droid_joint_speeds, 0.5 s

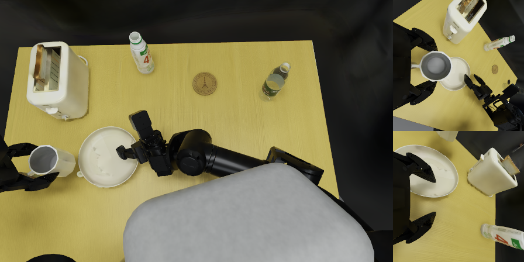R joints -33 -3 72 -86 -76 32 -47, 350 233 45, 40 48 -78, 48 -83 -27, 92. L joints 42 38 46 -127 -5 33 -82, 263 440 174, 30 -40 -87, -80 -60 0, 80. Camera 150 22 891, 25 -1 -97, -4 -100 0

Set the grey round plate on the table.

[0.00, 0.00, 0.00, 0.00, 0.00, 0.00, 0.00, 0.51, 0.00, 0.00, 0.00, 0.00, 0.00, 0.00, 0.00, 0.58]
